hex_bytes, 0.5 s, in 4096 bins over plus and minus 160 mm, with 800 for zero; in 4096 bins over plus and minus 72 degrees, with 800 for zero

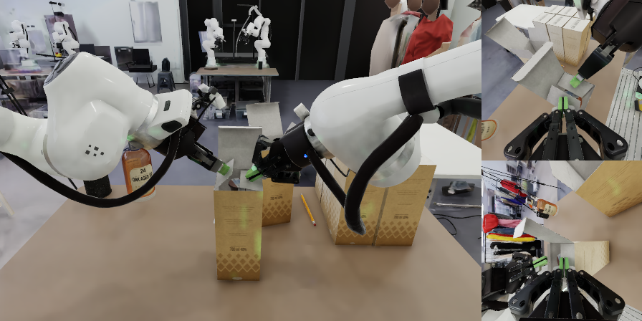R 29 317 589, -68 64 35, 68 73 0, 0. L -40 300 588, 62 67 42, 55 1 -83, 0. Camera 580, 0 43 90, 100 0 0

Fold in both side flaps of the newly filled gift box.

A1F8745CA5DE74F757FF978C82D8CA800800800FFE
